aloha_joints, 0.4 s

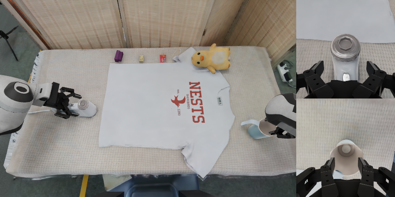R joints -24 -1 -14 -147 0 147 6, 358 -520 126, 0 0 -100, -100 -4 0, 47. L joints 65 32 -41 -125 -21 129 86, 491 341 69, 0 -65 -76, -100 0 0, 85. Camera 185 -22 842, 40 2 -92, -1 -100 -3
[1.127, 0.556, -0.721, -2.174, -0.367, 2.254, 1.503, 1.00, -0.415, -0.013, -0.238, -2.570, -0.004, 2.559, 0.105, 0.55]

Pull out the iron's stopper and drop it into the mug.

[1.193, 0.444, -0.757, -2.140, -0.394, 2.105, 1.491, 1.00, -0.417, -0.118, -0.237, -2.545, -0.040, 2.433, 0.132, 0.55]
